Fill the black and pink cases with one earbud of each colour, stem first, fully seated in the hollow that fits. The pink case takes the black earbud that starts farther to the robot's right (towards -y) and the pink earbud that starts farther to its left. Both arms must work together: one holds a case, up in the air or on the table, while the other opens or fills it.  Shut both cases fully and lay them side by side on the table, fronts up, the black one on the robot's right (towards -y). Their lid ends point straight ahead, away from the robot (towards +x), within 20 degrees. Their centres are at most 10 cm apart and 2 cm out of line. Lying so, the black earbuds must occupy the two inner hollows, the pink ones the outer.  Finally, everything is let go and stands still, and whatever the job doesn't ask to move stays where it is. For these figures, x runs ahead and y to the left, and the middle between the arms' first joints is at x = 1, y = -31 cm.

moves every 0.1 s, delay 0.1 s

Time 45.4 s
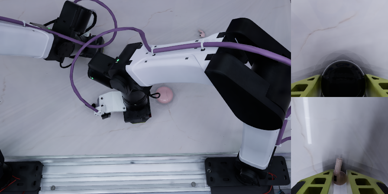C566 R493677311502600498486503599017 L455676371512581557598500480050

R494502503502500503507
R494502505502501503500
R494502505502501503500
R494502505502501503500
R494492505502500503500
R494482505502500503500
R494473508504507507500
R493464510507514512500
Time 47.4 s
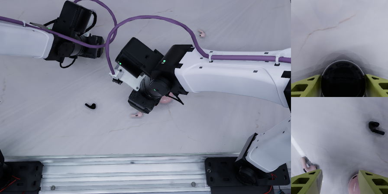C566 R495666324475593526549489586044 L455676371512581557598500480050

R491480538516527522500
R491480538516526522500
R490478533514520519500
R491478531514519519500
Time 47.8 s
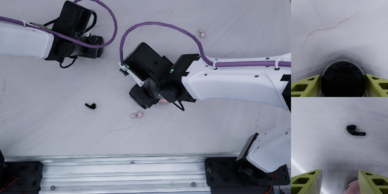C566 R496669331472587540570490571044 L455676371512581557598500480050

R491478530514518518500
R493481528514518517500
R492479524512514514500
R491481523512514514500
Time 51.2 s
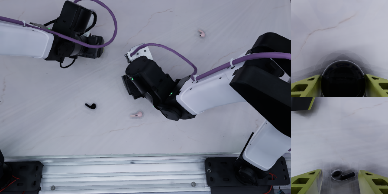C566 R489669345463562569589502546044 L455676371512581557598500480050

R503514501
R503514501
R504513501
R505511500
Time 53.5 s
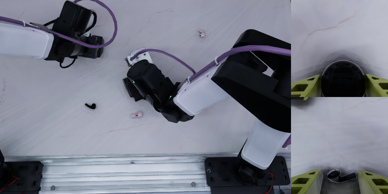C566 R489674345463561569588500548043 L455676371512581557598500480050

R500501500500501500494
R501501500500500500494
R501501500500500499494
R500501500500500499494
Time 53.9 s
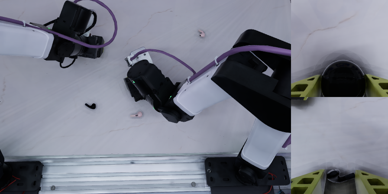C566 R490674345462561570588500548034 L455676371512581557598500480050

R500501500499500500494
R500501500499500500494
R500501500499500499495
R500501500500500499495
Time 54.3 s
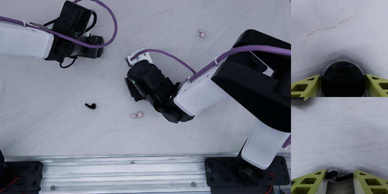C566 R489674345462561570588500548032 L455676371512581557598500480050

R500501500500500499507
hold
hold
hold
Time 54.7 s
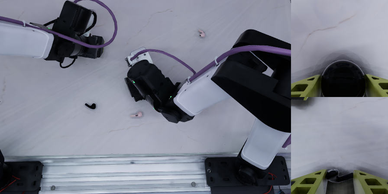C566 R489674345462561570588500548031 L455676371512581557598500480050

R501495500499494494500
R501488500499488488500
R503484500499482483500
R504481499499479481500
R502478499499477481500
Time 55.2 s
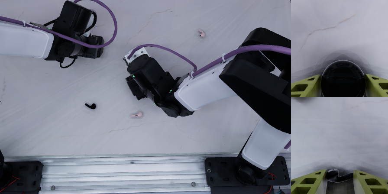C566 R491673346464567565583491555031 L455676371512581557598500480050

R500476500500476482500
R500477500500475482500
R502479499500474482500
R502481499500474482500
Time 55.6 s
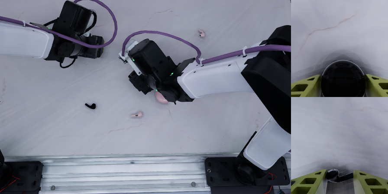C566 R493670346466576556565476572032 L455676371512581557598500480050

R503481499500474483500
R503480499500474483500
R503480499500474483500
R503482499500474483500
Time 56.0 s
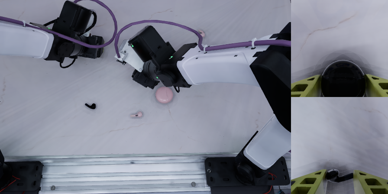C566 R495669347470583547541467585032 L455676371512581557598500480050

R504485499499475483500
R506489499499475483500
R508493499498475482500
R509497498497475481500
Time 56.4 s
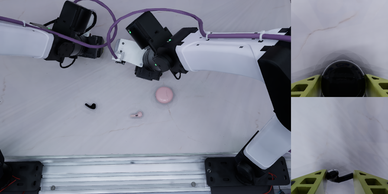C566 R496666348474587542519462590032 L455676371512581557598500480050

R509499497497475480500
R508499497497475480500
R509499498497475480500
R511499500498476479500
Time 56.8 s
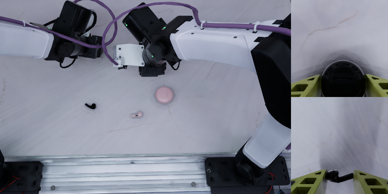C566 R498667348482592534488464592032 L455676371512581557598500480050

R512499500498476479500
R514500501499477478500
R514501502499477478500
R515502501499477478500
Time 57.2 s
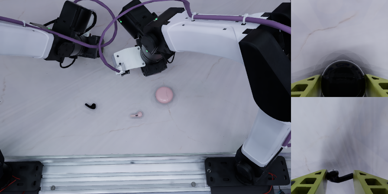C566 R500668348490595530465468588032 L455676371512581557598500480050

R514502501499477478500
R513503501499477477500
R513503501499477477500
R512505500499476477500
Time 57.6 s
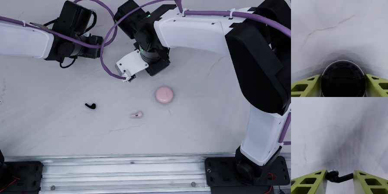C566 R504671350503596529440479577032 L455676371512581557598500480050

R511505498499476477500
R509506498499477478500
R508505499499480481500
R507503499499483483500
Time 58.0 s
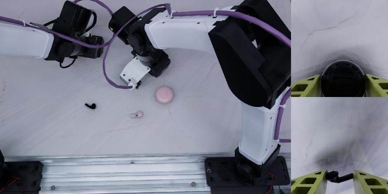C566 R506675350514594530423491563032 L455676371512581557598500480050

R506500499500487486500
R505499499500491490500
R505499498500494492500
R504500498500496494500
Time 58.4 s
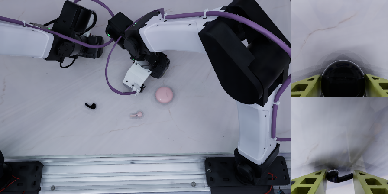C566 R507677351518593531417497556032 L455676371512581557598500480050

R504502498500497495500
R503502498500497495500
R503502497500498496500
R503502497499498496500
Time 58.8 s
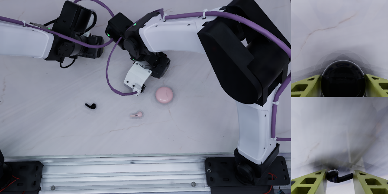C566 R507677351519593532417498555032 L455676371512581557598500480050

R503502497499498496500
R503502497499498496500
R503502497499498496500
R503502497499498497500
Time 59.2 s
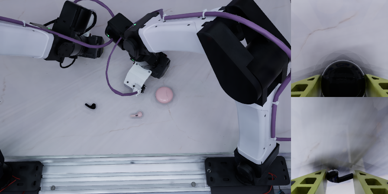C566 R507677351520592533416498555032 L455676371512581557598500480050

R503502497
R503502497
R503501497
R503501497
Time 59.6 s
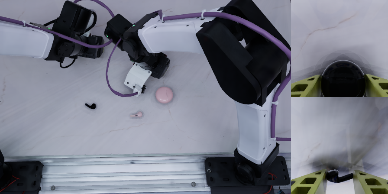C566 R507677351520592533415499553032 L455676371512581557598500480050

R502501497
R502501497
R503501497
R502501497
R502501497
R502501497
R502501497
R502501498
R501501498
R500501498
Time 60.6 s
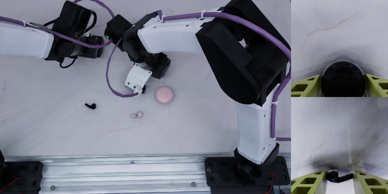C566 R508677351521592533415500553032 L455676371512581557598500480050

hold
R500501499499501500514 L498489500504507497490
R500501499499501500511 L497479499508514495490
R499491499500501501506 L498469497512520492490
R495481501 L501459502516524489490
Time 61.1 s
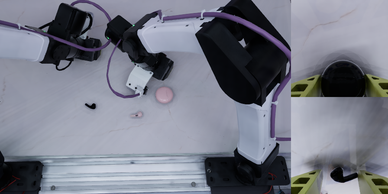C566 R509677350523592532415503553043 L451676367515582556596500474050

R494469501500505508500 L511450508520527486490
R490457502500511514500 L517443512524529483490
R484447505501516521500 L523440513526530482490
R480439507503519526500 L525440511527530482490
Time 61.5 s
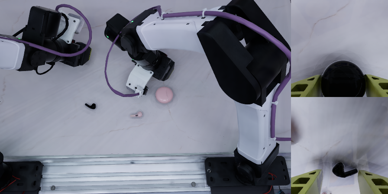C566 R509673347523594525418505558043 L449670364534576556589493455050

R479436507503521528500 L528441509528530483490
R478439506502521528500 L530442506529531483490
R477442504502521527500 L532443504529531483490
R476444504501521527500 L533444503529531483490
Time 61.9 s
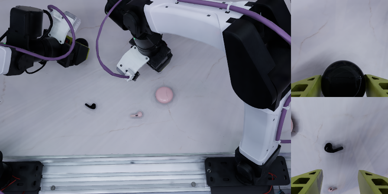C566 R504662348510597521429492570043 L453665363553565554577490437050

R476445504501521528495 L536445502530531482490
R475444505502522529495 L538448500530530482490
R474445506503522529494 L540455498529530483490
R473446507503522530494 L541463495527530484490
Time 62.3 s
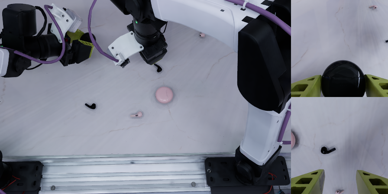C566 R498652347495599516449484585037 L462656362575546547557492418050

R472448508503522530494 L543466493527530484490
R473450510503522531494 L545465493528530484490
R472454513505522531494 L548463493529530483490
R472456515506521531494 L546461495530529483490
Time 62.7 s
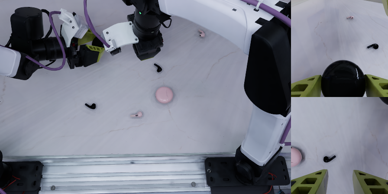C566 R494648346484598513467482593029 L470657359587535535539495408050

R475460516507517528494 L537461498528524485490
R478469516507515526494 L531463498526521486490
R481474516507513524494 L527467497524519487490
R481476516508512523494 L526471497522518488490
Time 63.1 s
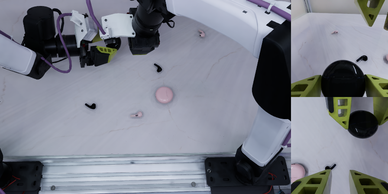C566 R491646347472595515488481597020 L480654358595521521521505402050

R481472518509510522494 L523474496520516490490
R481468519510508521494 L519474496518514491490
R482465518511506519495 L517476496518515490490
R484465516511504517495 L516479496519517490490
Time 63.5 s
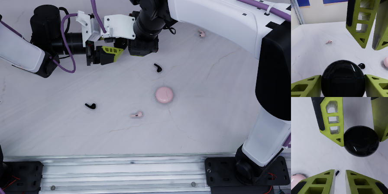C566 R489648348468593516496482598012 L485653358598515514513511401050

R485465515511503515495 L516481496519518489490
R486465514511502514495 L515481494518517490490
R487466514511502514500 L512480493516514491490
R487466513511501514500 L509480493513511493490
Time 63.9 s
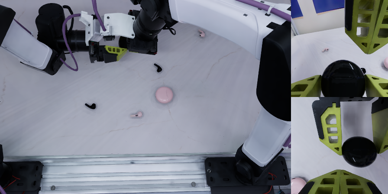C566 R488647349465592517499481598000 L488652358600509504502520402050

R488468513510501512500 L507481494511508494490
R490476512508501509500 L506484496509507495490
R492487509505501506500 L506485497509506495490
R495494507503500503500 L506486497508506496490
